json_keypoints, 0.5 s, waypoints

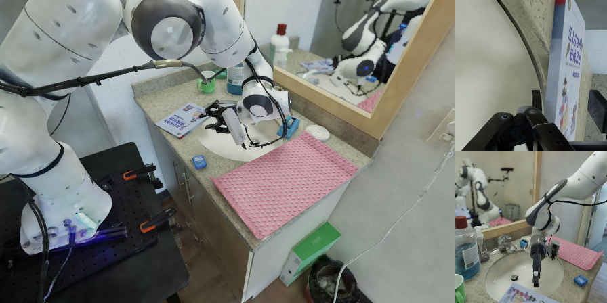R 471 188 29, -60 67 -44, -25 37 90, 49. Camera 171 -507 597, 36 62 -70, 86 -50 0
{"arm": {"points": [543.3, 108.2, 81.7, 479.6, 175.3, -2.1, 462.7, 200.8, 59.5]}}

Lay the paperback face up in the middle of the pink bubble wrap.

{"arm": {"points": [548.7, 106.6, 49.7, 482.9, 180.4, -26.5, 466.3, 199.5, 37.0]}}
